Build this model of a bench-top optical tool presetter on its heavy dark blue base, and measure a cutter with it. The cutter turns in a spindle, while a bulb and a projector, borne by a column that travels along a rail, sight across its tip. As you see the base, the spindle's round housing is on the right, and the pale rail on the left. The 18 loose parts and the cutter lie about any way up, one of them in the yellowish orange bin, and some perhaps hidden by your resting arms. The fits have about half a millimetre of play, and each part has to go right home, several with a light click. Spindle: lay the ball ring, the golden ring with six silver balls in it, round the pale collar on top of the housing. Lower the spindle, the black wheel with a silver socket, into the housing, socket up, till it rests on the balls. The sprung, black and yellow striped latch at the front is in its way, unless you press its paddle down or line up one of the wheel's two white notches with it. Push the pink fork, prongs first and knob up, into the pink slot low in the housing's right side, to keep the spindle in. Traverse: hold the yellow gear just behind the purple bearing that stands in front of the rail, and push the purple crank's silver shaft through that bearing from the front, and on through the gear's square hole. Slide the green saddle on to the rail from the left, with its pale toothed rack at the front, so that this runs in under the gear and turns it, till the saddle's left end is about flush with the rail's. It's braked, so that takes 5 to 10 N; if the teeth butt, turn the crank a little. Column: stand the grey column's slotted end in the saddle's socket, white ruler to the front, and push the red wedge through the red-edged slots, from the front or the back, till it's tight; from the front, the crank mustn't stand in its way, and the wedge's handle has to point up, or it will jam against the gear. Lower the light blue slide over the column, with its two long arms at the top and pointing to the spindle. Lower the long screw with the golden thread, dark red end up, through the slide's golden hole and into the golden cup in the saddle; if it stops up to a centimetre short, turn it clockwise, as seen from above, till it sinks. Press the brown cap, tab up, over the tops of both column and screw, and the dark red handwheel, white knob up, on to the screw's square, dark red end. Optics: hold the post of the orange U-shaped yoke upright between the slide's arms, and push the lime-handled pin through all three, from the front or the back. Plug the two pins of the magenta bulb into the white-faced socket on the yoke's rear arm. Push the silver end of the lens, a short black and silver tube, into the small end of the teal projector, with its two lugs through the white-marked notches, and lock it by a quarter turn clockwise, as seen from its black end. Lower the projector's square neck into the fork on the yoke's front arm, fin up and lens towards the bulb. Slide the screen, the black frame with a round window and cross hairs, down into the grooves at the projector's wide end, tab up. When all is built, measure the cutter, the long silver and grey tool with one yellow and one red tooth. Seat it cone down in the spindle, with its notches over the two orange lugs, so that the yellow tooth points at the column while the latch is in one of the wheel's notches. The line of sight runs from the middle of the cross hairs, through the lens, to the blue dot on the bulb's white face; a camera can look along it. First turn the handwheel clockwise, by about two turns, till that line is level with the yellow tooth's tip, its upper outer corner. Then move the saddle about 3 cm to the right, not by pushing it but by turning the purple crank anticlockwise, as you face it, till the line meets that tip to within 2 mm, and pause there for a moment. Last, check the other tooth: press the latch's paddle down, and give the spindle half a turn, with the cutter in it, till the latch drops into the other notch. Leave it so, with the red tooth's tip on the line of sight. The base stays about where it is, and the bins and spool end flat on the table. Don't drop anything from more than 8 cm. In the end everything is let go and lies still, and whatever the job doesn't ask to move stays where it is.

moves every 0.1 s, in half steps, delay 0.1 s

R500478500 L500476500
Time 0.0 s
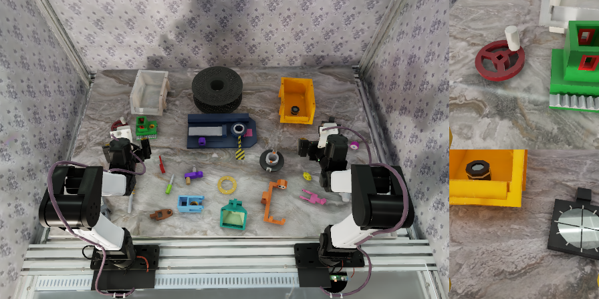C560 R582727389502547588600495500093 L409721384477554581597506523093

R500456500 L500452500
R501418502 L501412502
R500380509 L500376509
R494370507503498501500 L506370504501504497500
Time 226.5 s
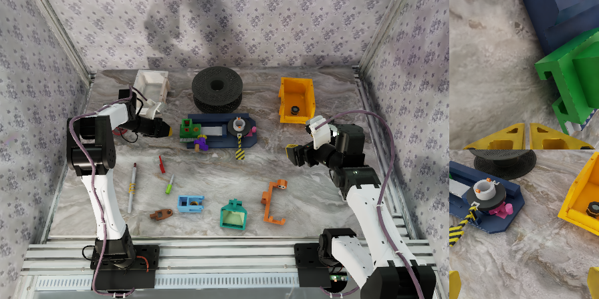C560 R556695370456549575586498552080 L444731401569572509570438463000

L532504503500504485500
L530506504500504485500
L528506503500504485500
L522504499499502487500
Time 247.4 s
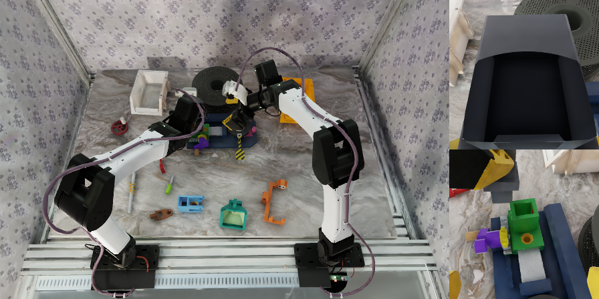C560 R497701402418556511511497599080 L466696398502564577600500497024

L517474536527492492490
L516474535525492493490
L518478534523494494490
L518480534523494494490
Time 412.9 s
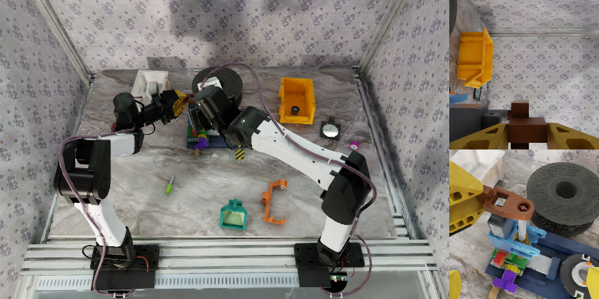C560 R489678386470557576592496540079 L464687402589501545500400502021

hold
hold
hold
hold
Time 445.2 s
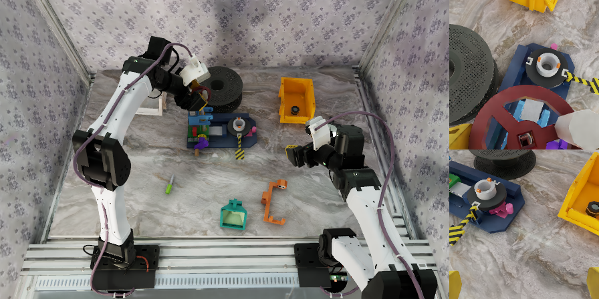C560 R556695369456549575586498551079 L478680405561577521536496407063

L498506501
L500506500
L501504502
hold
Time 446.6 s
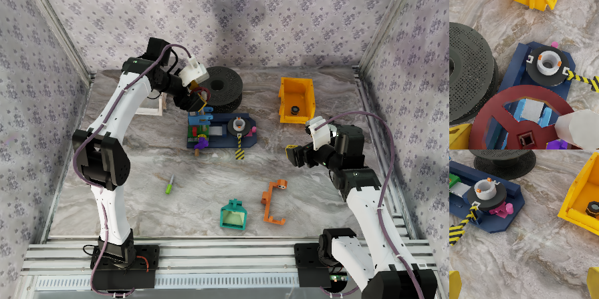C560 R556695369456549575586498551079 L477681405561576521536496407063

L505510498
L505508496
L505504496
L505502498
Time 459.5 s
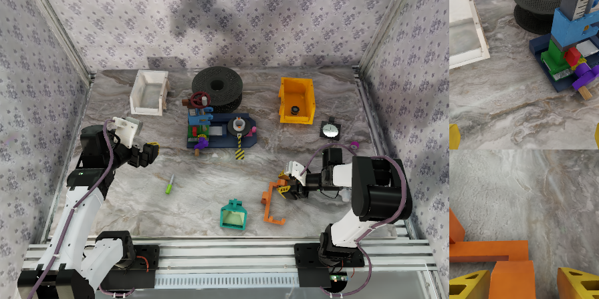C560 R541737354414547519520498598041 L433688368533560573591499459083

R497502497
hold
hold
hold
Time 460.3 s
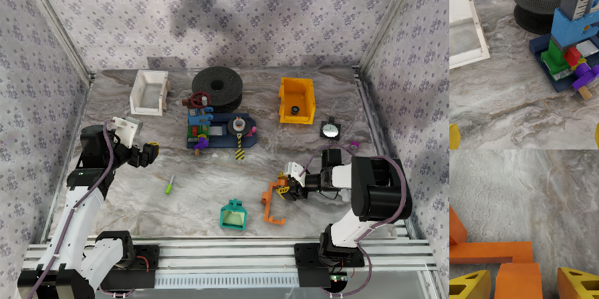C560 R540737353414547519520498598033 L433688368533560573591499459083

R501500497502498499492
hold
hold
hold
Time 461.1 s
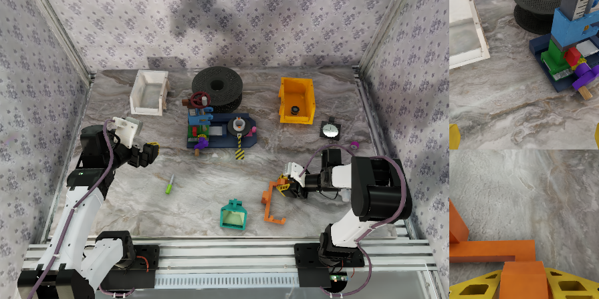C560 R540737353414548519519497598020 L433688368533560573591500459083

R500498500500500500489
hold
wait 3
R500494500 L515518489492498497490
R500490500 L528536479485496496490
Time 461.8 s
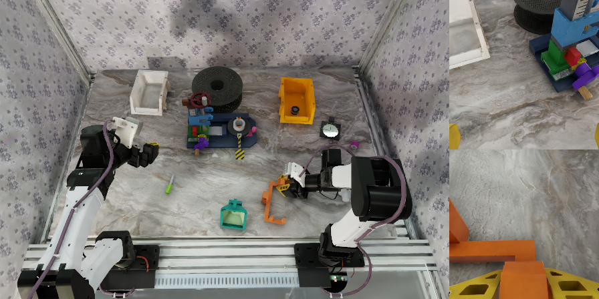C560 R540737353414548519519497598020 L433688368533560573591500459078

R500488500 L537558466477492497487
R498486501 L540578453471488498491
R499486503 L528588450467482500495
R499484503 L516592442468476502492
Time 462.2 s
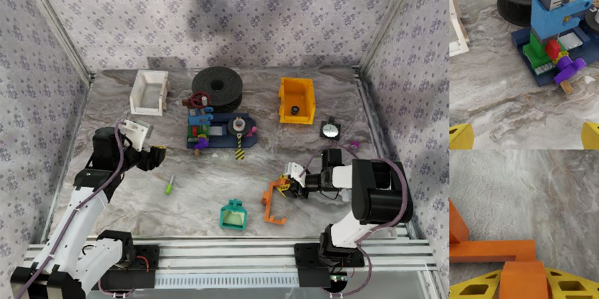C560 R540736353414548519519497598020 L442694364537566565590494456065

R500482504 L510590440469474505492
R499480507 L508588439472474506500
R500478509 L501590436474472510492
R499474512 L493590433477470513492
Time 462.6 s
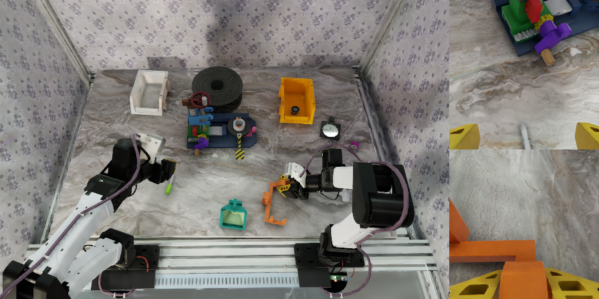C560 R540735352414548518519498598020 L449705355532576557592490462052

R499472512 L487586433481470515495
R500462513 L478584433486468517491
R500454513 L469584433489466520492
R495444537 L464572444496468520488
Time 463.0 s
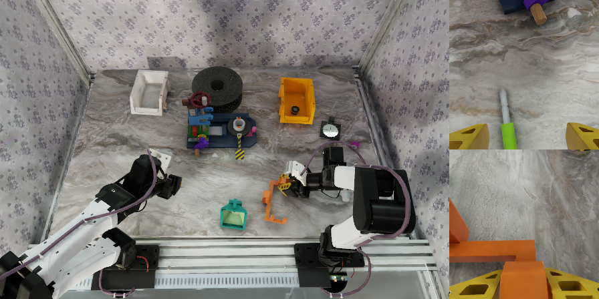C560 R540731353414548519519496598020 L451714346525581553594493467042

R492442559499496503490 L457556458499470518492
R491446568497496503490 L454542472503472516500
R488458571493496503490 L457536478505476515500
R485468568488496503490 L460534479504480514500
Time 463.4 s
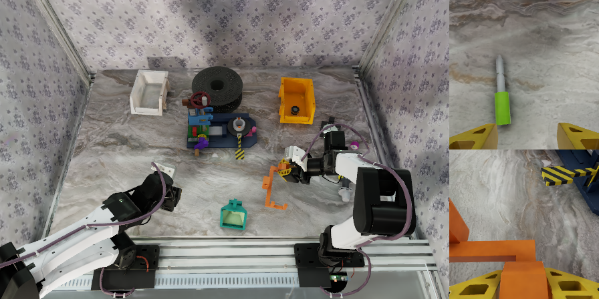C560 R540722364414548519517492598020 L450719340517582554596497473034

R481468575488494503490 L460534479504482514500
R485476555491496504490 L461530482504484514500
R485478553491498504490 L461530482504486514500
R481480555488496503490 L461530482506486513500
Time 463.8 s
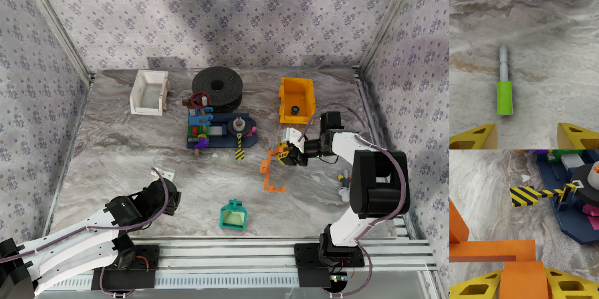C560 R538718374414548516514493599020 L450721339514582556597499476034

R475474575491496504490 L460532481507486515500
R481480559493498503490 L462528484506488513500
R478484554491498504490 L463524491504488514500
R472484559486498504490 L464520492503488512500
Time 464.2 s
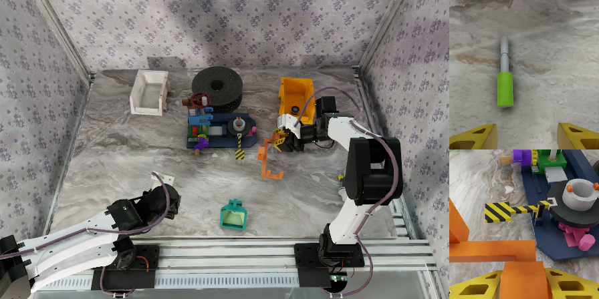C560 R535714384413548513511492599020 L449722337513581557597501477034

R465480577488496503490 L466520493503490512500
R474486558488498503490 L468520493503490512500
R471490553488498503490 L468520493503492512500
R468494556486498502490 L473516493502492510500
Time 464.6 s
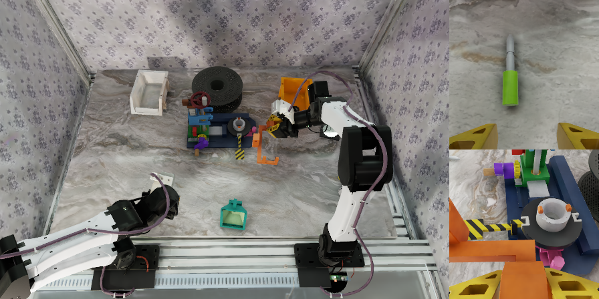C560 R530710395413547511508492599020 L447723336510581558598503479034

R458492572486496504490 L481510498501494506500
R467496553488498503490 L491504500
R462500548486498502490 L496502500
R457502550486496502490
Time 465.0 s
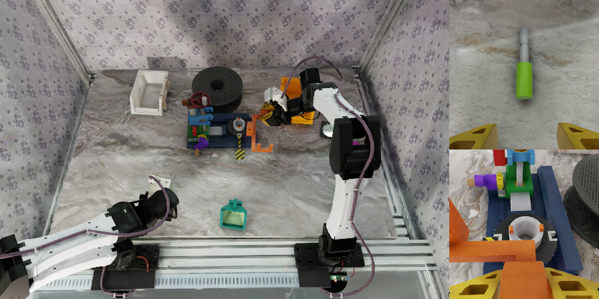C560 R525708404412547507504492600020 L445724336506581559598506482034

R447500566488494503490
R459508545487496501490
R461514531486498502490
R465514525483498501490
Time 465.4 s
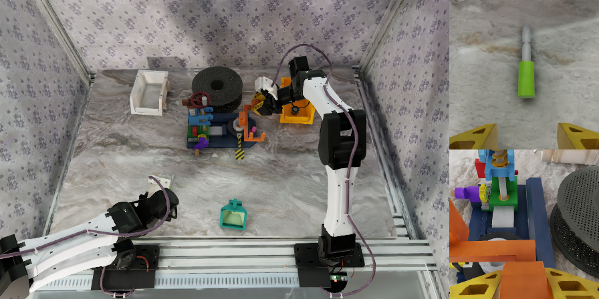C560 R518707413412547504500492600020 L445724336506581559598506482034

R461512531486498502490
R464516527487498501490
R472518515486500502490
R477518513487500501490
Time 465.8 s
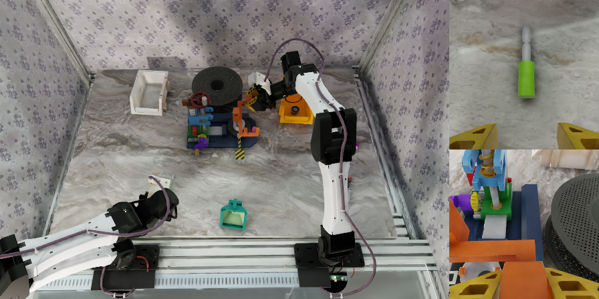C560 R512707418412547501497493600020 L445724336506581559598506482034

R480516514487502501490
R478516514489502501490
R477518513489500501490
R477518513490500502490
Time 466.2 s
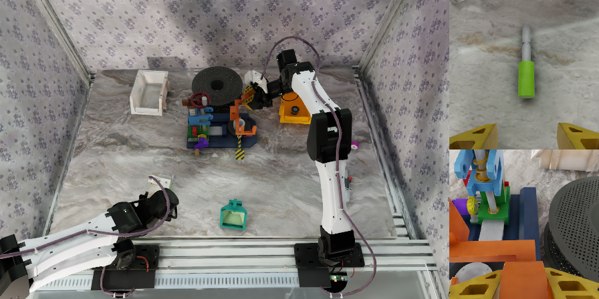C560 R510707419412547500497494600020 L445724336506581559598506482034

R480520514490500502490
R486520508489502501490
R490518507489502501490
R493516503489502501490
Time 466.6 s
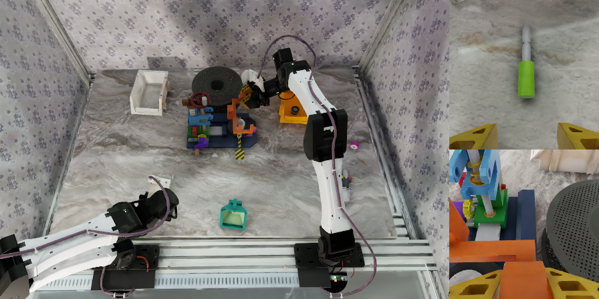C560 R508708420412547499496494600020 L445724336506581559598506482034

R494516505490502502490
R494518505492502501490
R494518505492502501490
R493516503492502501490
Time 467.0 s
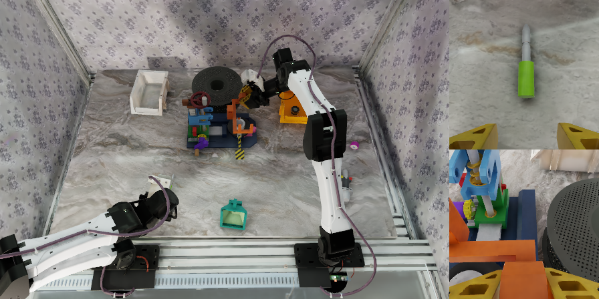C560 R508709420412547498496496600020 L445724336506581559598506482034

R495508502
R496498502
R496492502
R498494501
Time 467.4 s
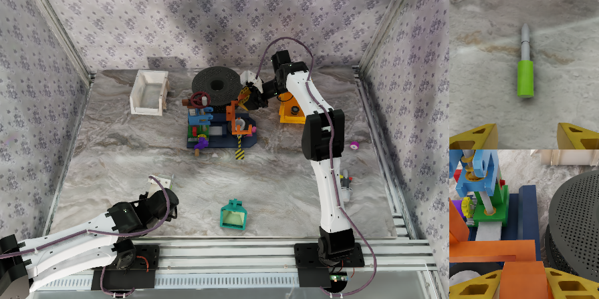C560 R507710420412547498497499600020 L445725336506581558598506482034

R498496501
hold
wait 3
L500516513504502498500
L500530524505504498500
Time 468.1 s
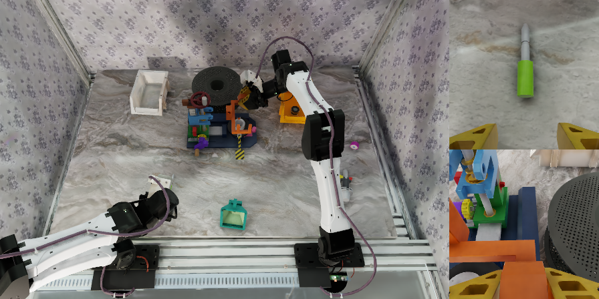C560 R507710420412547498497499600020 L445725336506581558598506482034

L504528527507504497500
L518516534510506493500
L527510536511506491500
L524510538511506491500
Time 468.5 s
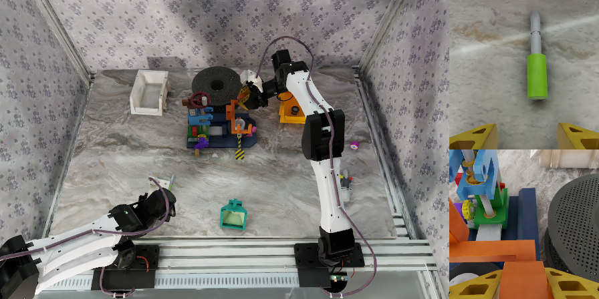C560 R507710420411546498497499600020 L443731338505581558598507482034

L523504531509504491500
L522498529511504491500
L521498528509504491500
L517502527507502492500
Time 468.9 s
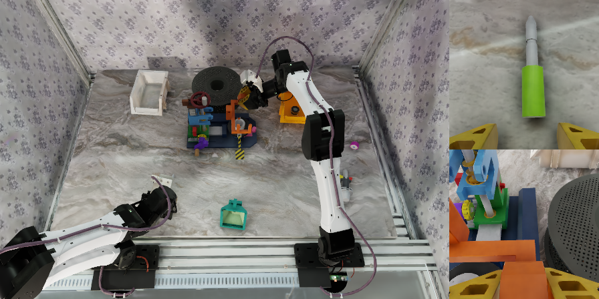C560 R507710420411546498497499600020 L444733341507580560598506481034

L514502522506502495500
L512506517505502496500
L507510515
L503510512
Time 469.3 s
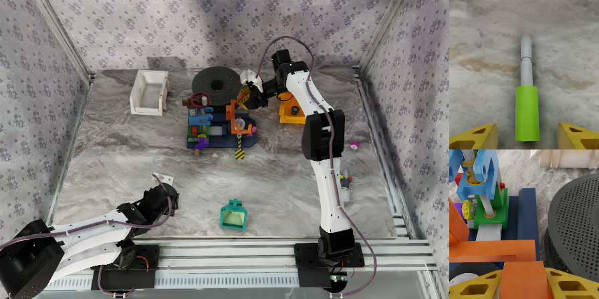C560 R507710420411546498497499600020 L446733344508578562598505481034

L502510505
L502510499
L498512496
L498512495
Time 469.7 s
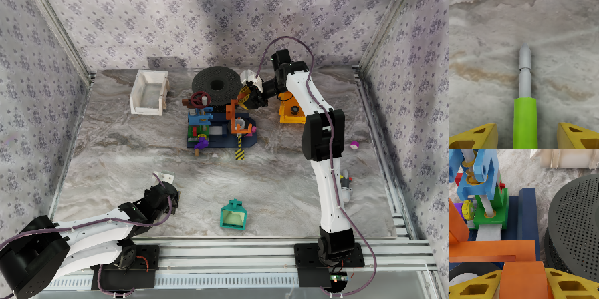C560 R507710420411546498497499600020 L446733345509577563598504481034

L498512495495504504500
L498510495
L498508496
L498508495
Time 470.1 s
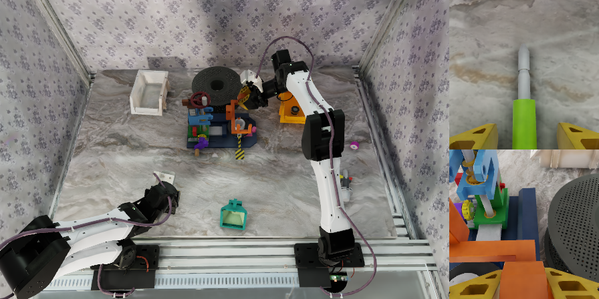C560 R507710420411546498497499600020 L446733345509577563598504480034

L498508495
L495508494
L495508494
L495508494
L495508494496500502485
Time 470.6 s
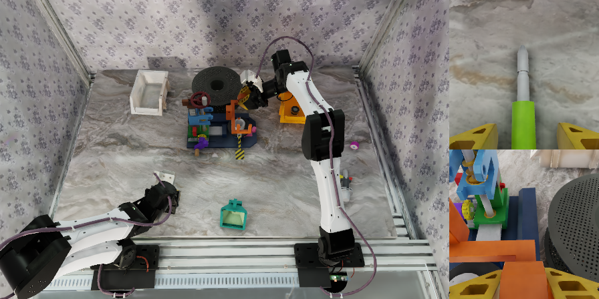C560 R507710420411546498497499600020 L446733345509577563598504480034

L495508494496500502484
L493508494497498503492
L489506496
L490504498
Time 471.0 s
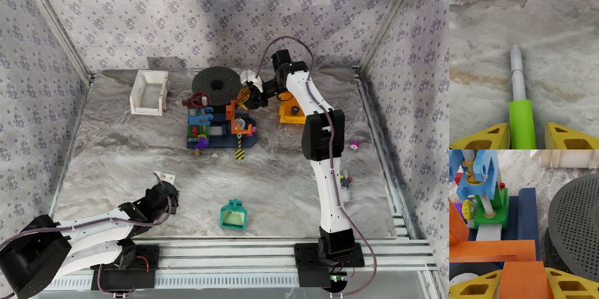C560 R507710420411546498497499600020 L447734345511577563598503479019

L490504498
L490504498499498503486
L490504498499498503486
L492504497499498503493
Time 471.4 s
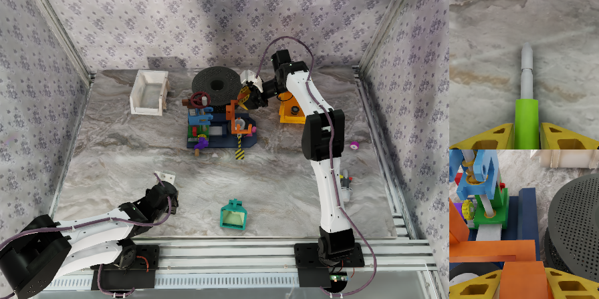C560 R507710420411546498497499600020 L447734345511577563598503479013

L492504497499498503493
L492504497499498503493
L492504497
L492504497
L492504497
L492504497
L492504497
L492504497
L492504497
L492504497
L492504497
L492504497
L492504497
L492504497
L492504497
R495512502 L492502497
R487524506502500504490 L492498497
R481530506 L492496497
R477534508 L491494495
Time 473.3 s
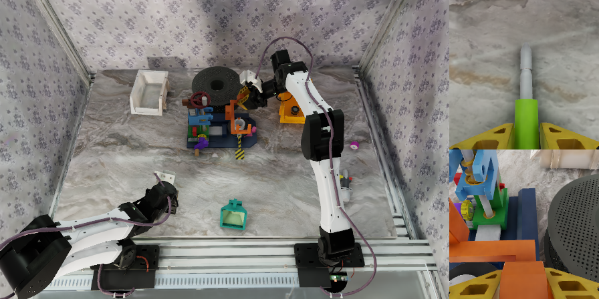C560 R506711421411546498496498600020 L447734345511577563598503479013

R477526506 L491492495
R476520504 L495488498
R477516504 L498484501
R477514504 L501482502
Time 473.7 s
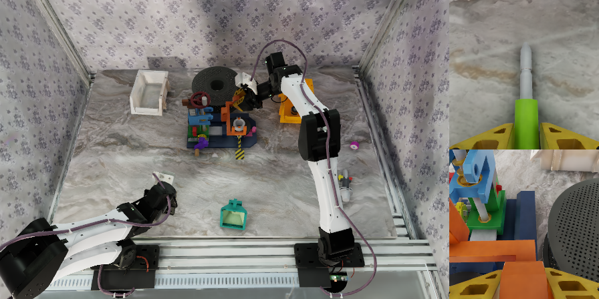C560 R502713421411545497495496600020 L446734344509578562598504480013

R477516504 L503478503
R477516504 L506474504
R485514505 L510470507
R494512507 L512468508
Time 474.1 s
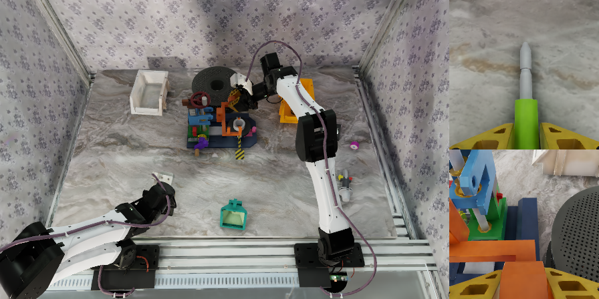C560 R497713420410544496495498600020 L444733343507579561598506480013

R501512508499506498490 L516464510
R506514508499506498490 L517460514504502494490
R505514506 L520456515506502493490
R505510506 L523454516507502492490
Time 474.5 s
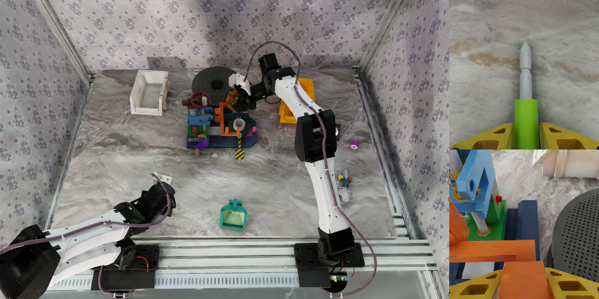C560 R497714420410544497495498600020 L443733342505581559598508480013

R505504506 L526448519508502490490
R505498506 L530440523509502487490
R504498505 L551424539512498473490
R503494503 L571408555514494458490
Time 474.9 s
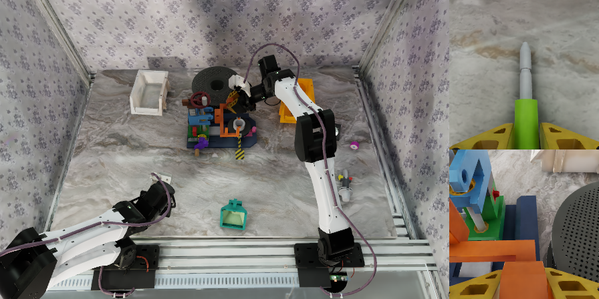C560 R497716421411545498497499600020 L442732341503583555598510481013

R503490503 L593400574516490442490
R503490501 L590404573519492445490
R503488501 L599402578520492438490
R503488501 L589406569523496445490
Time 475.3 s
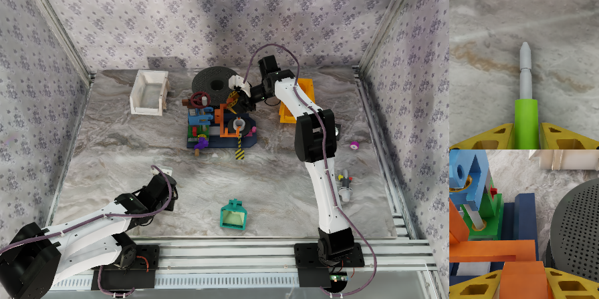C560 R497716421411545498497499600020 L445731343507586551599500486013

R502488499 L585402571530496449490
R500488500 L596390581531494442490
R499488498 L588396578531496448490
R502488499 L582396575531496453490
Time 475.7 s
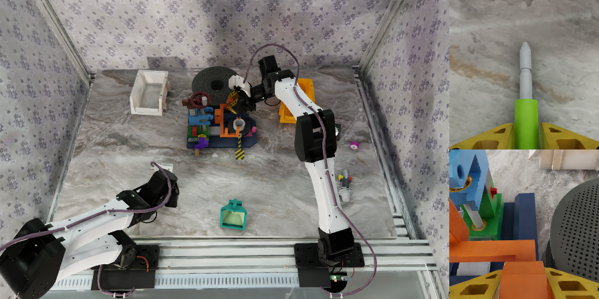C560 R497716421411545498497499600020 L449729346514585550599491489013

R502490499 L593388583532494444490
R500490500 L588392578531494447490
R499490498 L582394575533496452490
R499492498 L593384583533494443490
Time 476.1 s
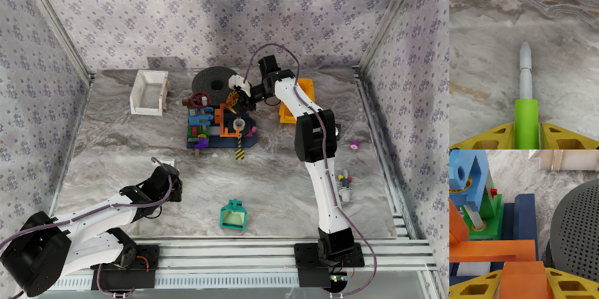C560 R497716421411545498497499600020 L453728349518584551598483493013

R500494500 L587388579531496448490
L582390575531498453490
L572392566534500458490
L586384577533496447490
